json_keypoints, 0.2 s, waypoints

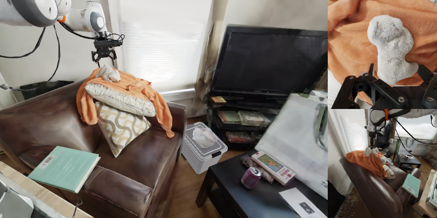R 751 292 507, 12 6 -99, -83 55 -7, 89. Camera 36 -416 752, 80 30 -52, 38 -92 5
{"arm": {"points": [737.1, 285.5, 626.5, 796.4, 262.3, 511.1, 705.4, 322.2, 503.9]}}

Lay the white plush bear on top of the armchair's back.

{"arm": {"points": [741.4, 286.5, 596.1, 803.3, 263.1, 482.1, 712.3, 322.8, 472.8]}}
